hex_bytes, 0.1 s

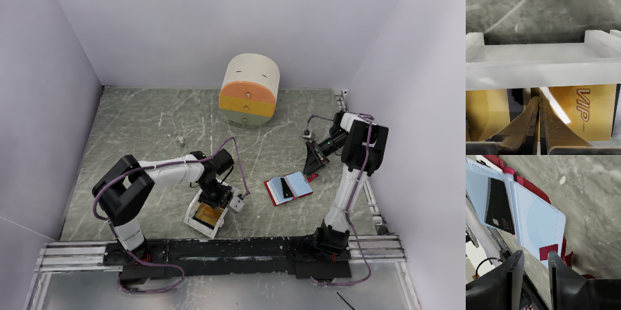R 324 901 474, -74 61 -29, 57 79 22, 23. L -24 908 328, 35 89 -29, -48 -10 -87, 0. Camera 938, 4 86 51, 100 -4 0

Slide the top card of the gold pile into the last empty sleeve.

800800800800800800BD48077FE7FB800800800FFF
